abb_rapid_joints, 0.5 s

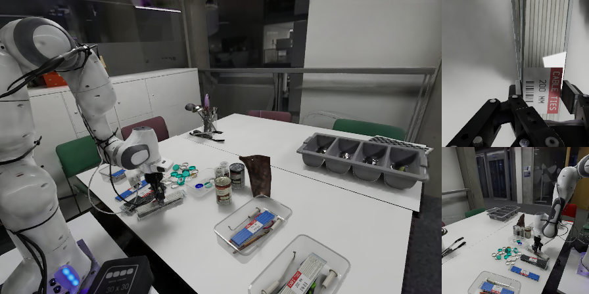R joints 9 11 2 -157 1 169 26, 381 74 36, 0 0 -100, 25 97 0, 48. Camera 27 -674 627, 65 64 -41, 68 -73 -7
MoveAbsJ [9.0,11.0,2.4,-157.3,0.7,169.1,25.6], vmax, fine, tool0;
g_MoveTo 48.2;

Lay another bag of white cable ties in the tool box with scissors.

MoveAbsJ [4.8,-7.9,-1.1,-163.5,1.8,156.1,16.0], vmax, fine, tool0;
g_MoveTo 8.8;
